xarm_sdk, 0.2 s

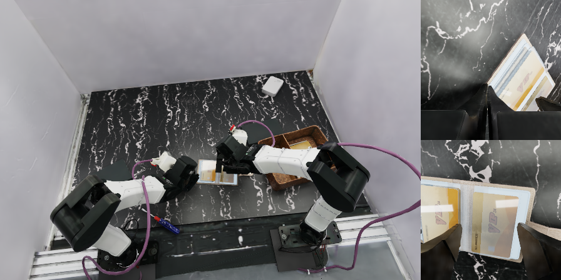R 269 -64 36, 54 14 -83, -7 -98 -21, 68. L 253 65 18, 63 -19 -76, 49 -66 57, 0. Camera -143 26 891, 54 -4 -84, -10 -99 -2
right.set_servo_cartesian([268.7, -64.4, 35.9, -166.0, -30.9, -11.3])
right.set_gripper_position(633)
left.set_servo_cartesian([253.0, 65.4, 17.8, 143.0, -18.8, 49.9])
left.set_gripper_position(0)

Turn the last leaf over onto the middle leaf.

right.set_servo_cartesian([267.7, -63.2, 32.5, -166.3, -30.8, -11.0])
left.set_servo_cartesian([250.1, 72.0, 10.0, 145.2, -19.7, 49.6])
